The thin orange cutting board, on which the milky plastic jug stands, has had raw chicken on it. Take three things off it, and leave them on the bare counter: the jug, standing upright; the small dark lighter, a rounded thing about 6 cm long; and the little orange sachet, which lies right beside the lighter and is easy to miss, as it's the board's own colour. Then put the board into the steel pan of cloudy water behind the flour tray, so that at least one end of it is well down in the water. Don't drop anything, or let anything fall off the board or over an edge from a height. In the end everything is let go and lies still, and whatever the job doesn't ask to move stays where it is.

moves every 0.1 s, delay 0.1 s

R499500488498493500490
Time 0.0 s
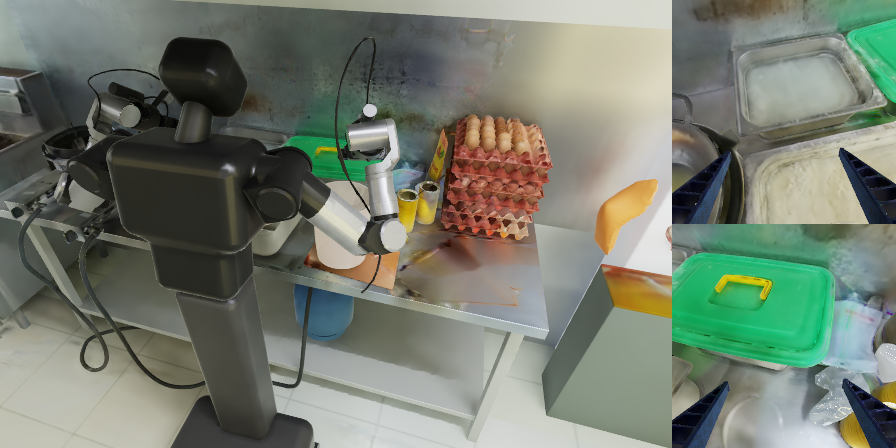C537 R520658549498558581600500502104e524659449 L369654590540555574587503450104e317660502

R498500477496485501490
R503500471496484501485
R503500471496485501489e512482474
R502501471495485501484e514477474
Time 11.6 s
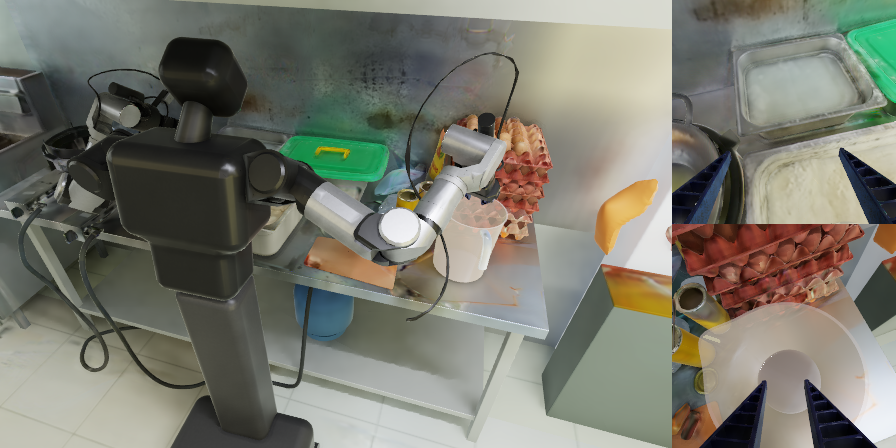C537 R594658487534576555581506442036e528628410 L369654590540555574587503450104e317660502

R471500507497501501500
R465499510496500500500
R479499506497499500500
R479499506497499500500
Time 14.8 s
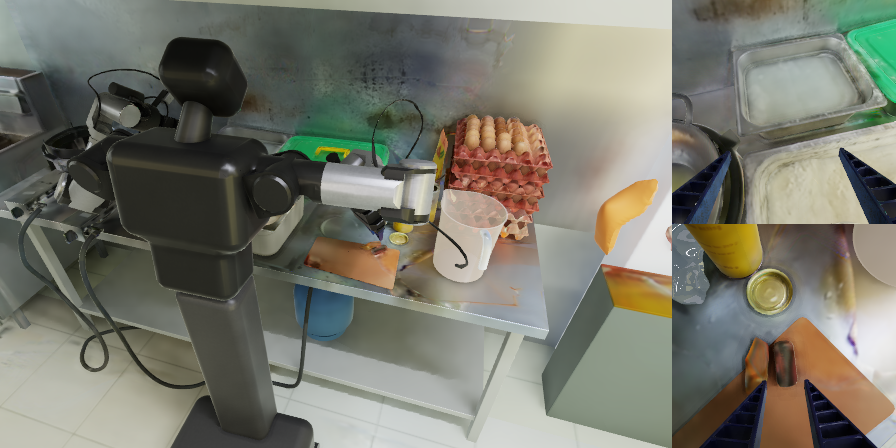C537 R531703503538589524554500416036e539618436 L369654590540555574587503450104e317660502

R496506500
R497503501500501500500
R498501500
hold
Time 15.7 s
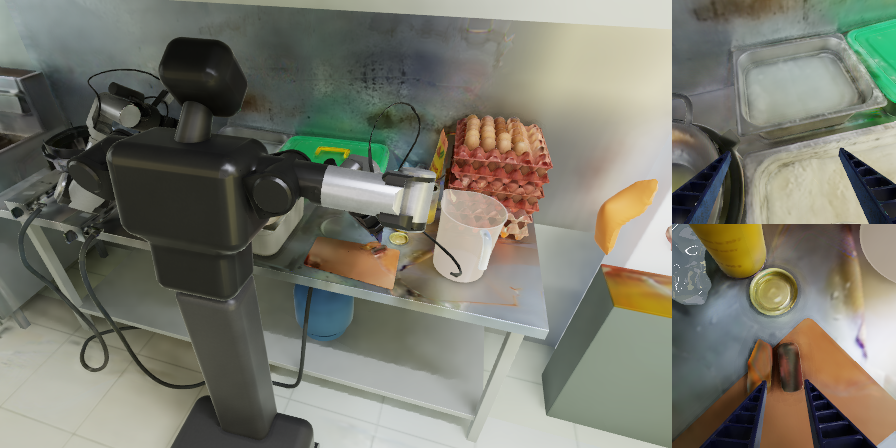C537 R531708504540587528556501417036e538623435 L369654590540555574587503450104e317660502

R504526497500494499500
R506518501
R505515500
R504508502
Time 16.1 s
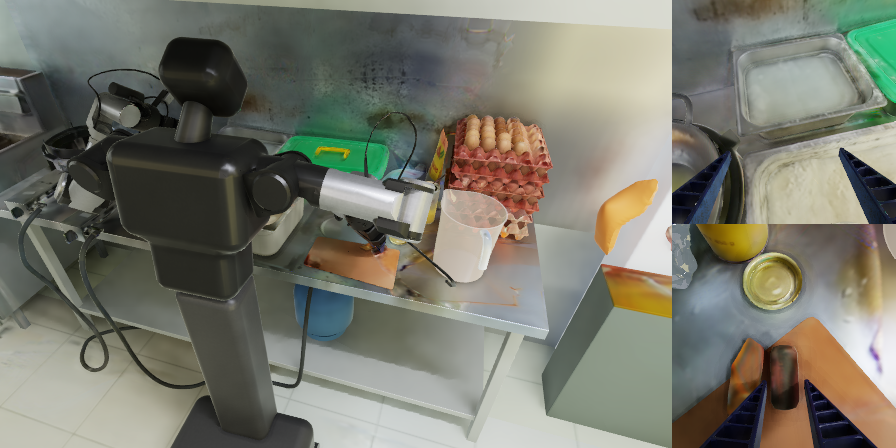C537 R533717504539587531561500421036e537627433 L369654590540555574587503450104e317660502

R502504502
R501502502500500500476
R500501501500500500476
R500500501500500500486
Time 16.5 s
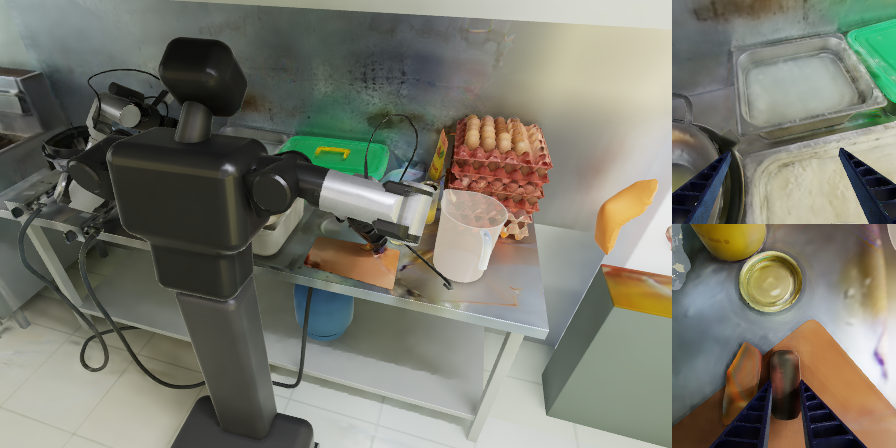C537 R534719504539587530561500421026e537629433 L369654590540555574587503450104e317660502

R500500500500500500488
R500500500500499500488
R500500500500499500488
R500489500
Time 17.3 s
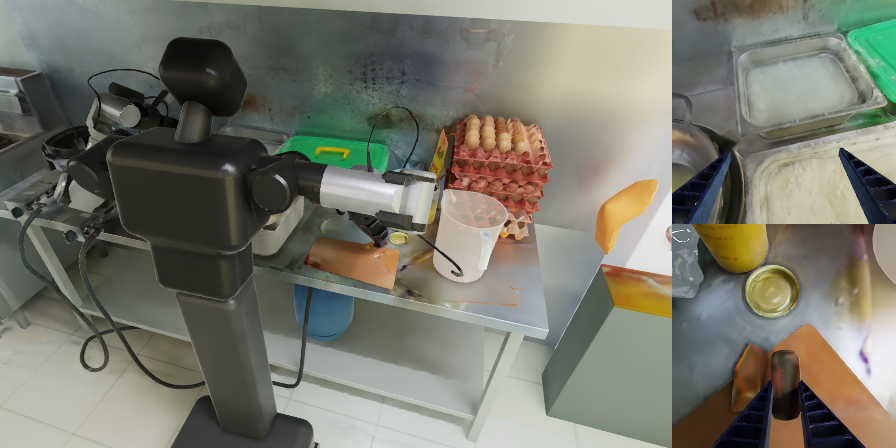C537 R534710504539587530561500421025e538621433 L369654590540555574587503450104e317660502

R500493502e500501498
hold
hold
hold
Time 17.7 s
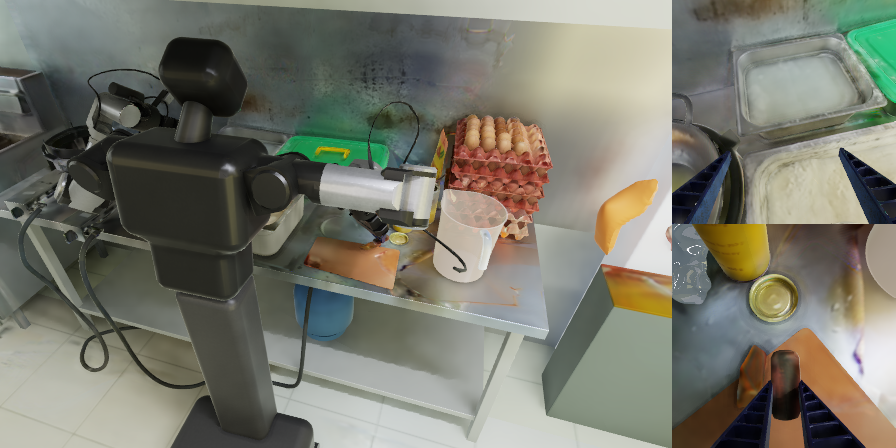C537 R534707504539587531561500421025e538619433 L369654590540555574587503450104e317660502

R490500513500498500490
R481501525500497500490
R477502532501496500490
R487501520501497500490
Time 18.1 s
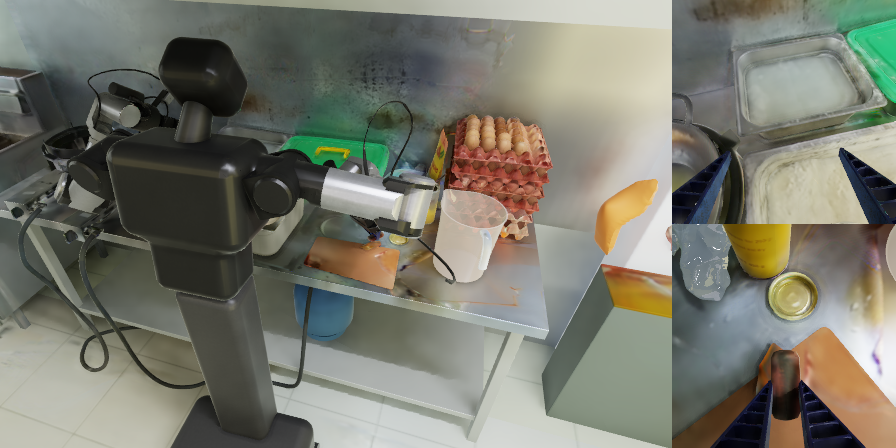C537 R529708510539587531564500423025e538628437 L369654590540555574587503450104e317660502

R487501519501497500490
R483501525500497500490
R477501531500496500490
R487500520
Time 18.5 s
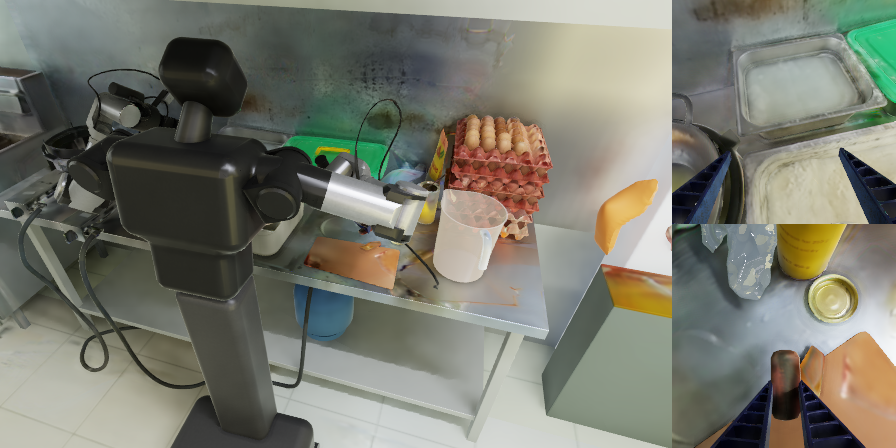C537 R522708520537587534567500426025e536638446 L369654590540555574587503450104e317660502

R487503519500497500490
R483505524500497500490
R480505527500497500490
R483510526
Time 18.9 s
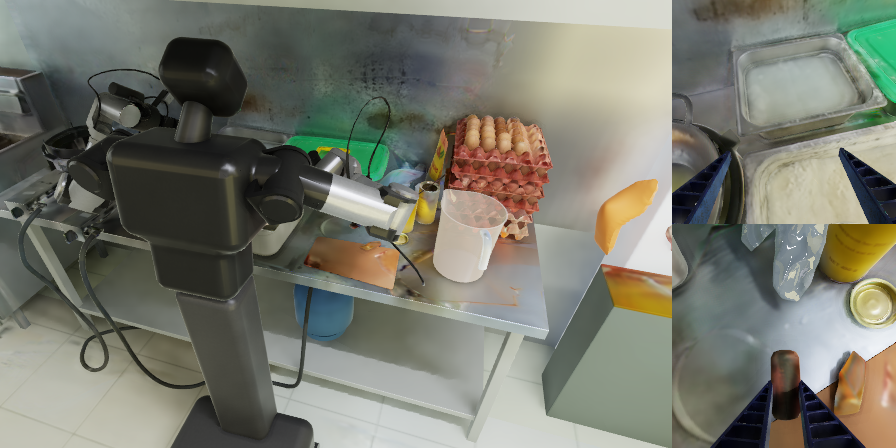C537 R515710529535587535570500429025e532645456 L369654590540555574587503450104e317660502

R483516526e488510527
R488513517e493503519
R495512509
R498515505
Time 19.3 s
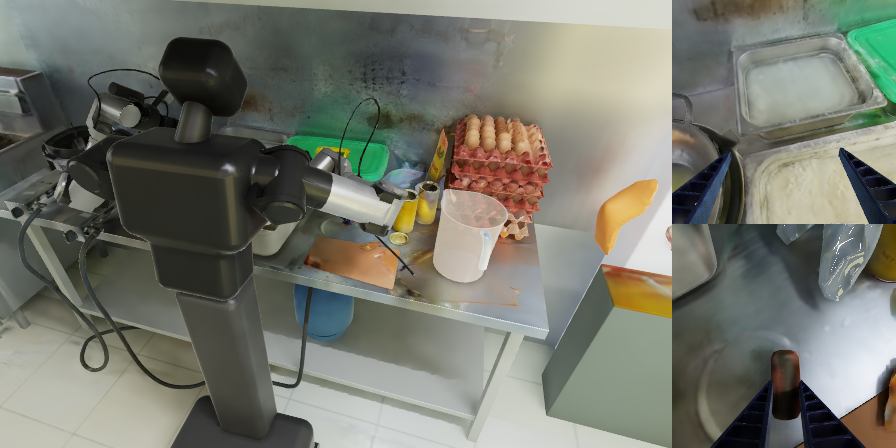C537 R510714537535587535571500430025e528649466 L369654590540555574587503450104e317660502

R498513502
R500509500
R500504500500500500520
R500502499500500500520e503496499
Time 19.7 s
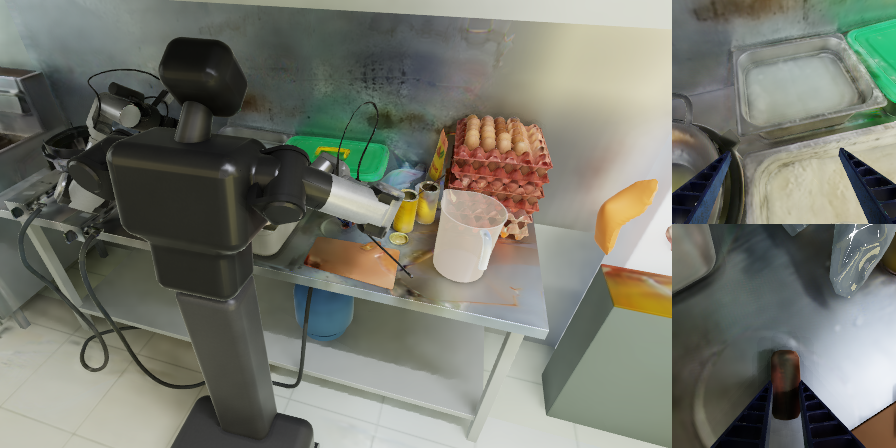C537 R509718538535587536571500430027e526651466 L369654590540555574587503450104e317660502

R500501499500500500514e503496500
hold
hold
hold
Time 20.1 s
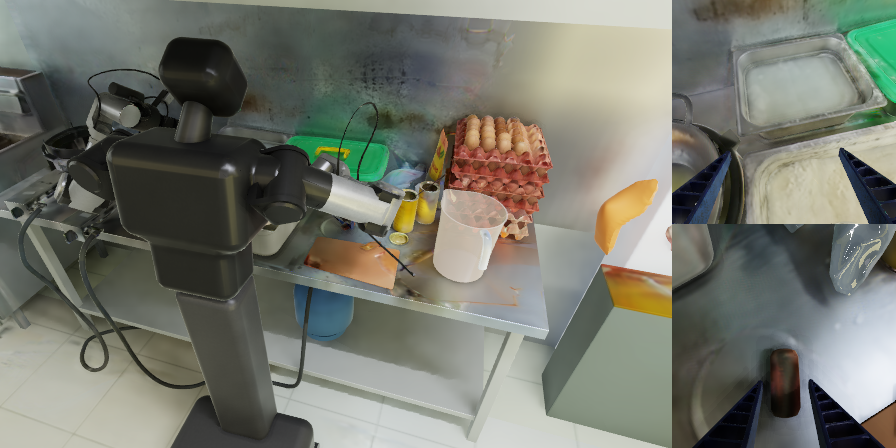C537 R509719538535587535571500430043e527650467 L369654590540555574587503450104e317660502

hold
R501489500
R500479500
R501472503
R500473502
R501483502
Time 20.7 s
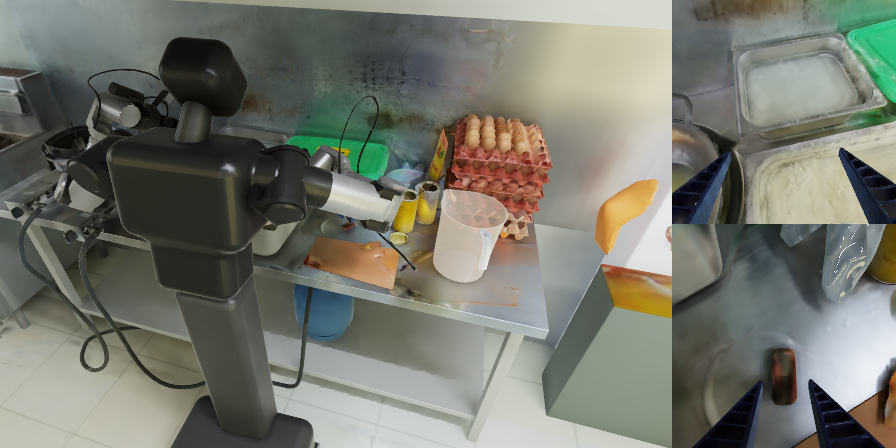C537 R509711537535587535571499430043e528647468 L369654590540555574587503450104e317660502

R501494502e504491501
Re503493500
hold
hold
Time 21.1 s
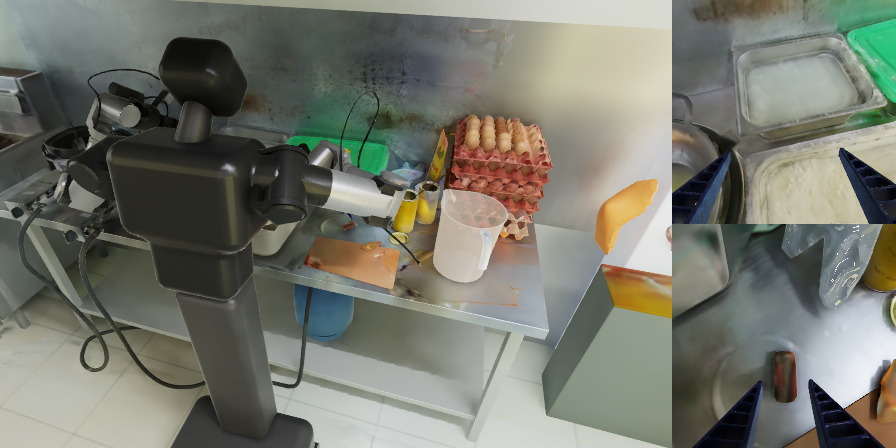C537 R509708538535587536571500430043e530644468 L369654590540555574587503450104e317660502

hold
R507501486500503500500
R514502473501507500500
R516502469501508500500
R514502469500507500500
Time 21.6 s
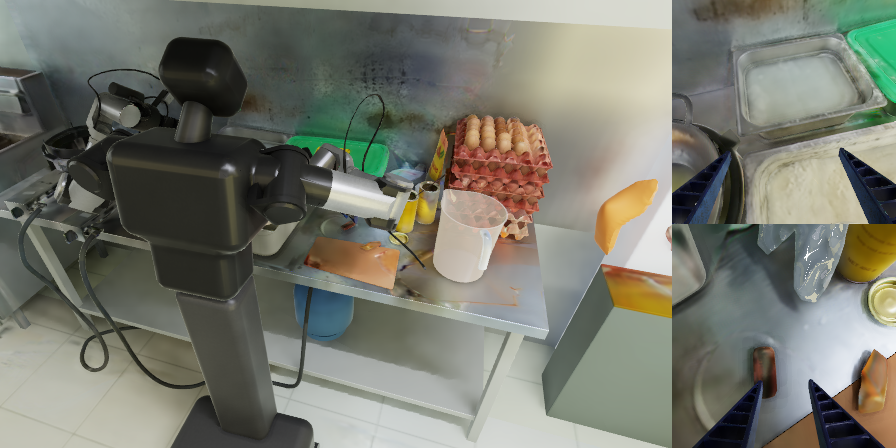C537 R513709531538586534567500425043e532643463 L369654590540555574587503450104e317660502

R515501469500507499500e511482479
R514502472500507499500e510480482
R508502481500504500500
R506502484500503500500
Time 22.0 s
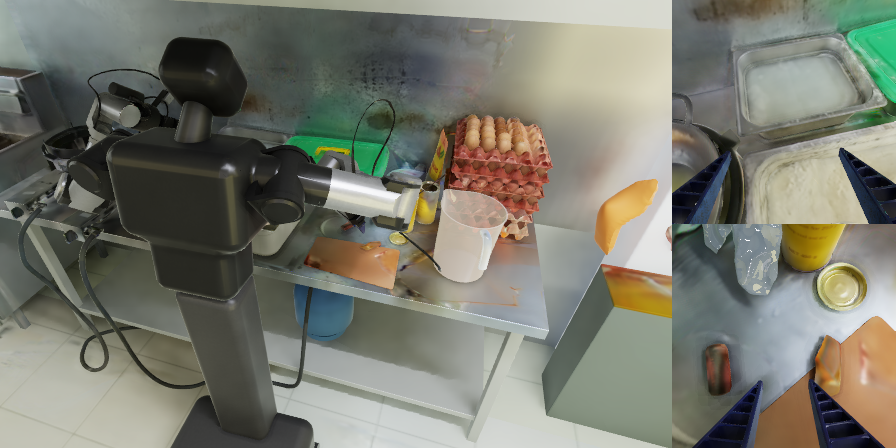C537 R518709520542586530559500419043e536637455 L369654590540555574587503450104e317660502

R507501485500503500500
R507501486500503500500
R505500489500503500500
R504500491
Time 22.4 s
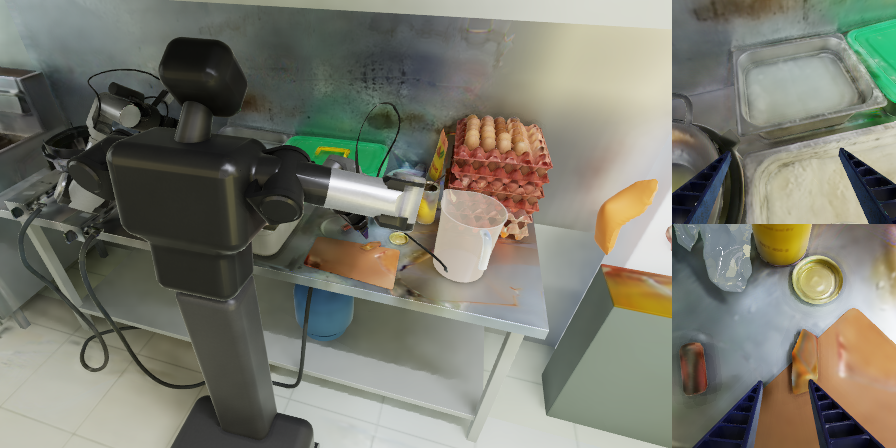C537 R521710514543586528555500416043e537634451 L369654590540555574587503450104e317660502

R504500493501502500500e503489497
R503500494e503490498
R502500494500501500500
R502500495
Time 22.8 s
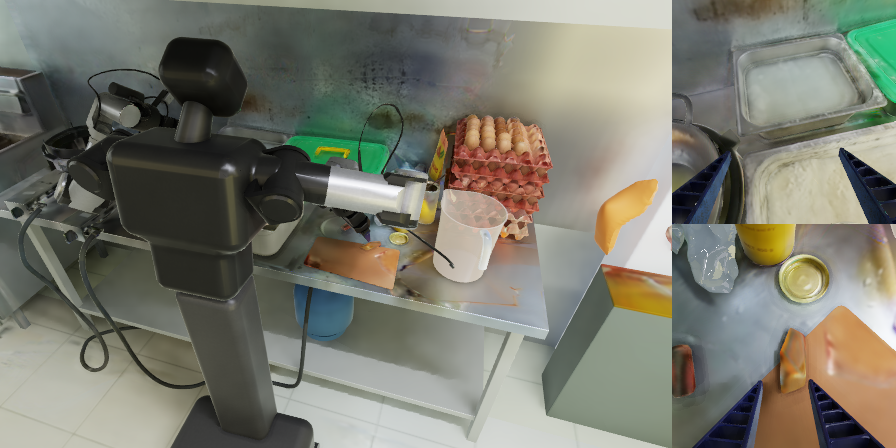C537 R523710511544586528553500415043e538631449 L369654590540555574587503450104e317660502

R503500495500501500500
R502500495
R501500497
hold
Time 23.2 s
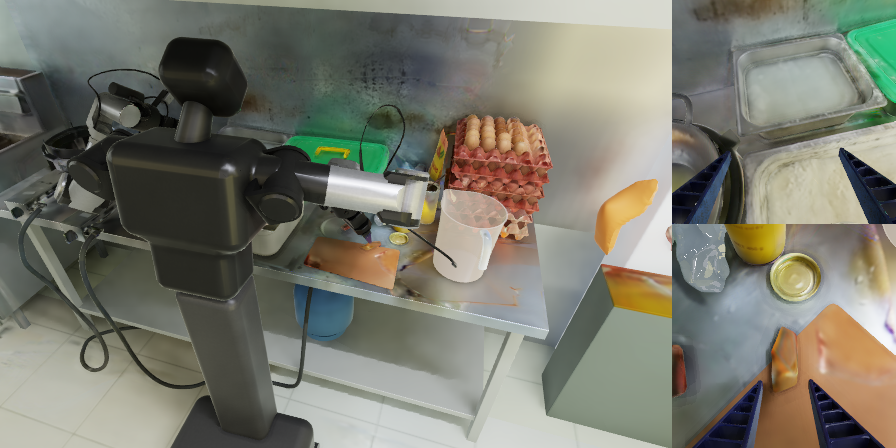C537 R523710509544586527552500415043e538630448 L369654590540555574587503450104e317660502

hold
hold
R502509502
R504519503
R505523501499499500500
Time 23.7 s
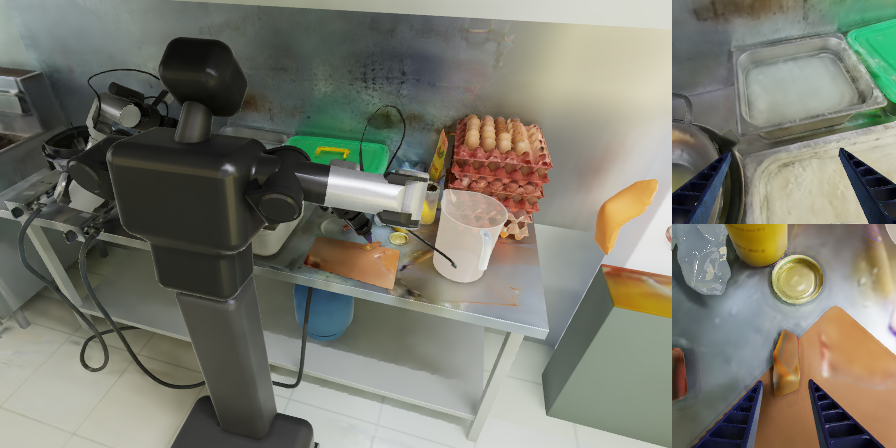C537 R524712510544585528552501415043e538630448 L369654590540555574587503450104e317660502

R505520501
R505515501
R504511500
R503507500
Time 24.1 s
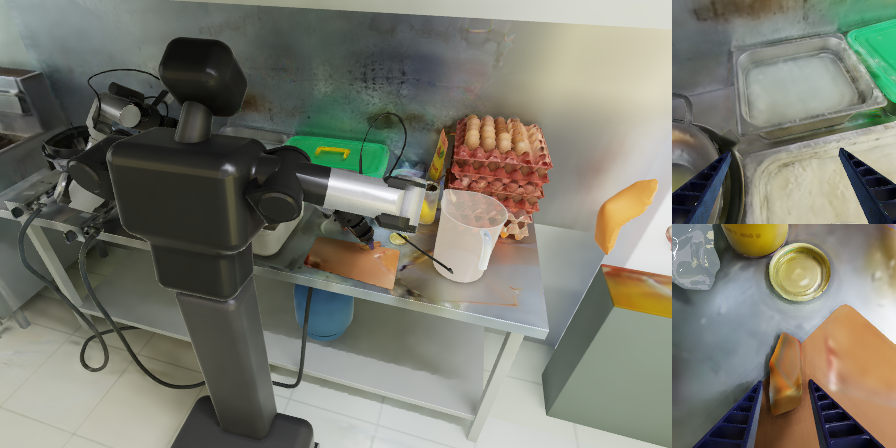C537 R526719511544585528553501415043e537634447 L369654590540555574587503450104e317660502

R501505500
R500503499499500500470
R499502499499500500470
R499501499499499500482
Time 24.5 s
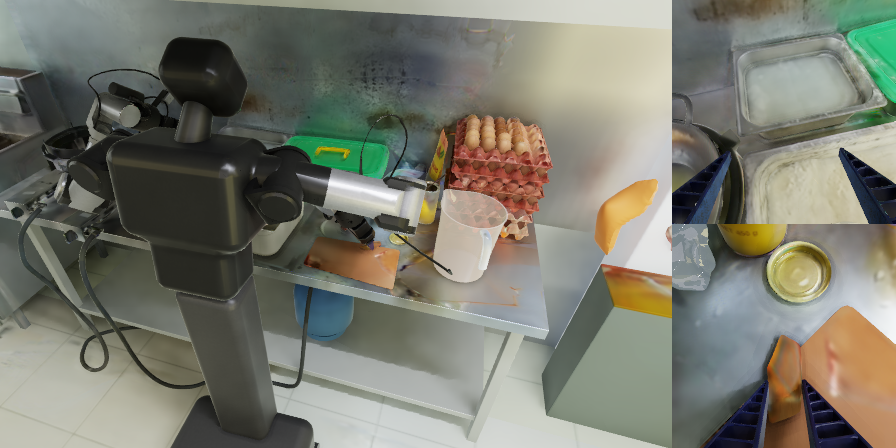C537 R527720511544585528552501415028e537635447 L369654590540555574587503450104e317660502

R499501500500499500489
R500501500500500500489
R500501499500500500489
R500490499
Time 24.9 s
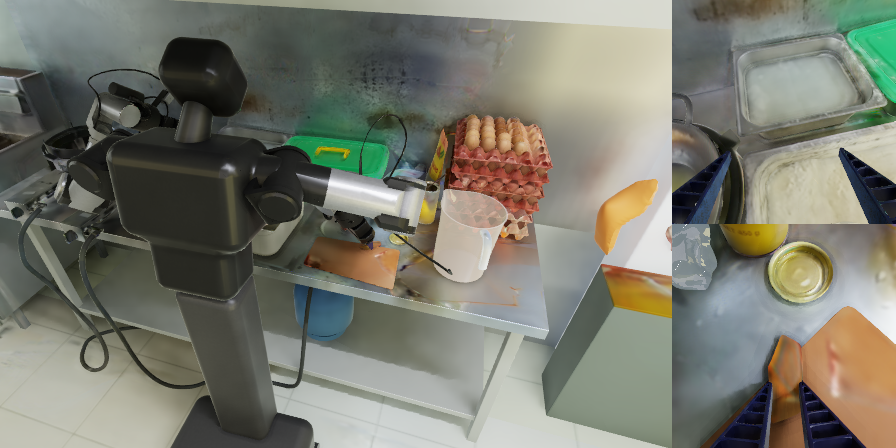C537 R527720511544585528553500415025e537634447 L369654590540555574587503450104e317660502

R500480499
R501472503
R500471504
R500482504
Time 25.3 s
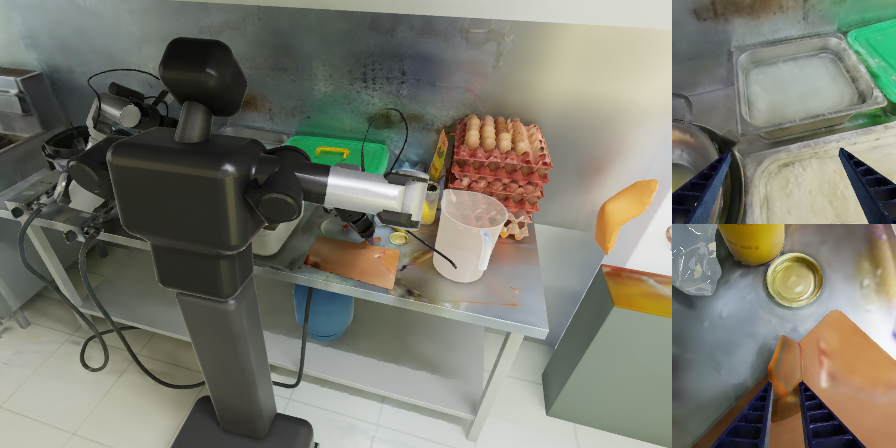C537 R526713510544586527553500415025e538630447 L369654590540555574587503450104e317660502

R501493504
R501498501
R501498501
R500499502
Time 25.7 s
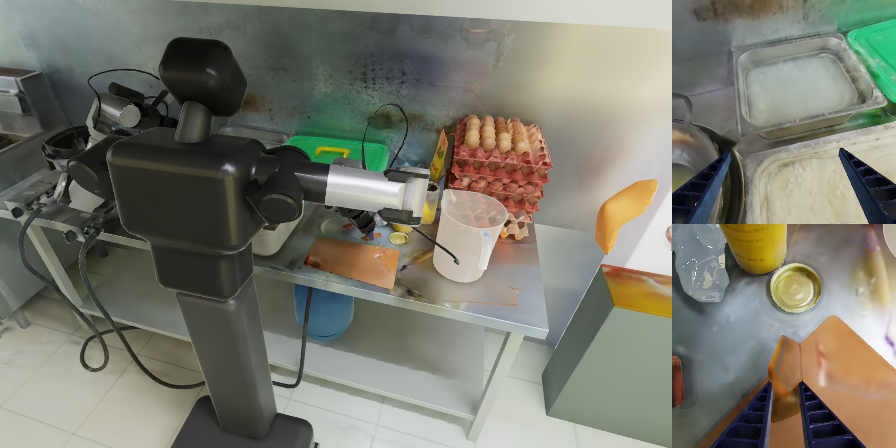C537 R527710511544586527553500415025e538628448 L369654590540555574587503450104e317660502

R500499502
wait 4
R499502515
R497504530
R497504530
R498509528
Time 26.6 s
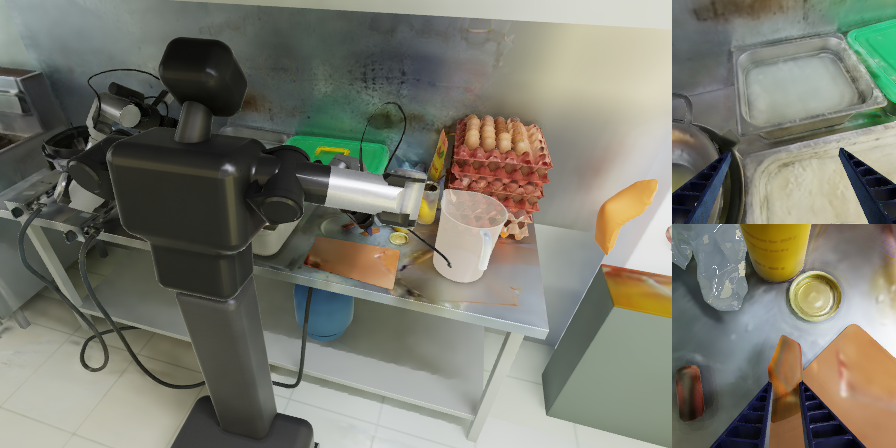C537 R526711519544585528553501415025e537633453 L369654590540555574587503450104e317660502

R498515529
R499512520
R501513509
R500518506
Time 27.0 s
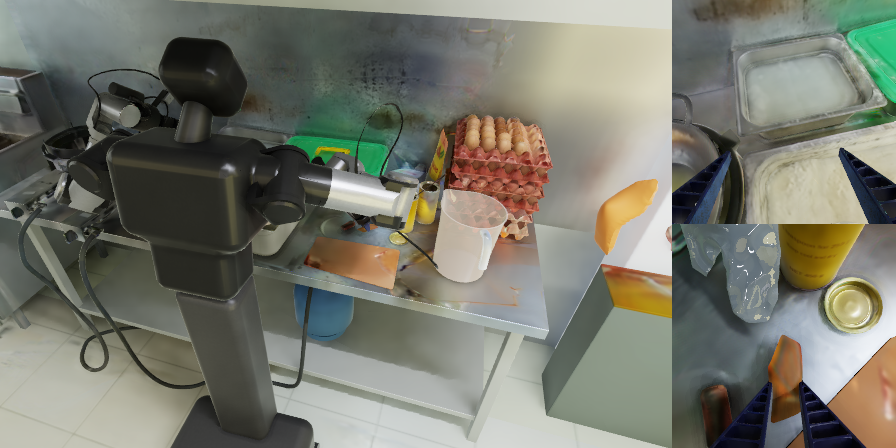C537 R525715528544585528553501415025e534639460 L369654590540555574587503450104e317660502

R499515502
R500509499
R501504499499500500520
R499503498499500500520
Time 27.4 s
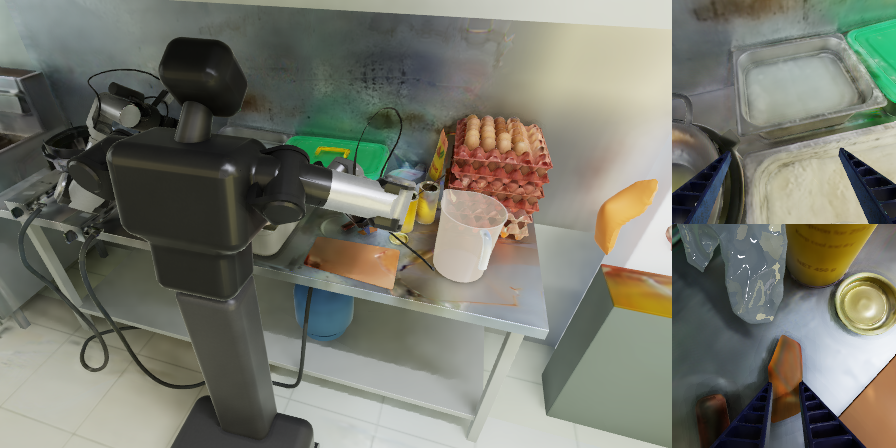C537 R525719530544585528553501415028e533642461 L369654590540555574587503450104e317660502

R499502499499500500514
hold
hold
R500501498
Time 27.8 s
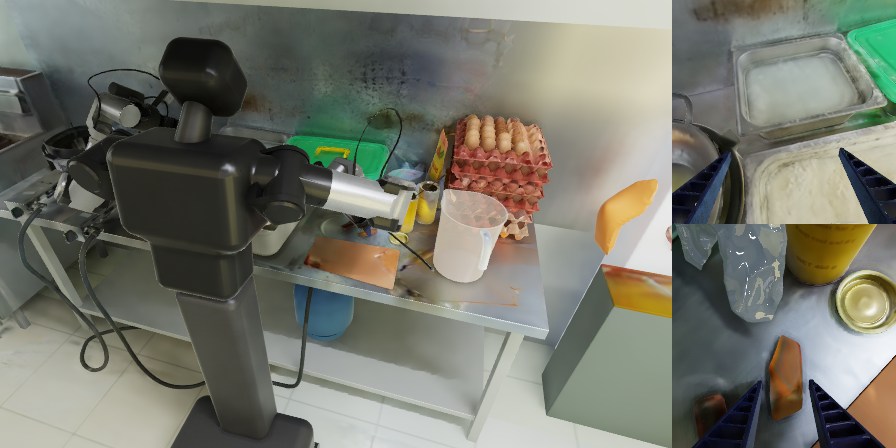C537 R525720530544586528553500415044e533642461 L369654590540555574587503450104e317660502

hold
R500489499
R500478499
R501470504
R501470503
R501482503
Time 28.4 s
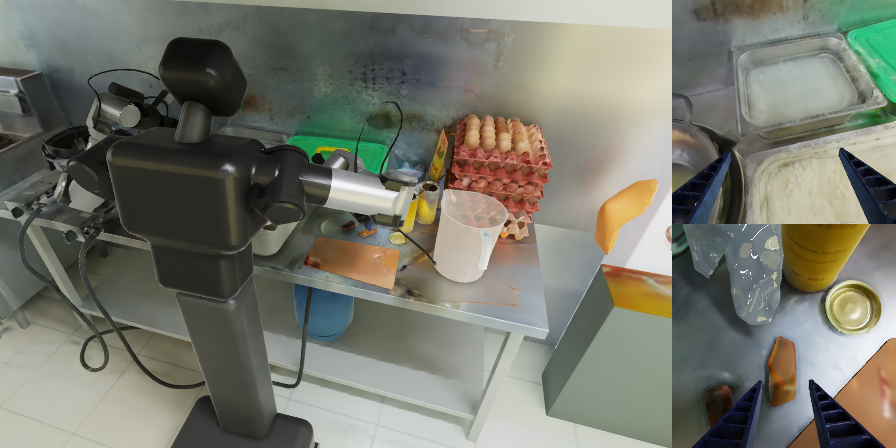C537 R525712529544586526552499415044e534639461 L369654590540555574587503450104e317660502

R500493502
hold
hold
hold
